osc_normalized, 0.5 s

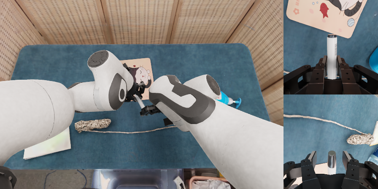R 432 -24 141, -5 55 -84, -34 78 53, 48. L 501 29 134, 3 -34 -94, 52 -80 31, 16. Camera 206 -7 868, 39 2 -92, 8 -100 1

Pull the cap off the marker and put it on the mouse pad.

[-0.003, 0.000, -0.001, 0.000, 0.000, 0.000, 0.82, 0.000, 0.000, 0.000, 0.000, 0.000, 0.000, 1.00]
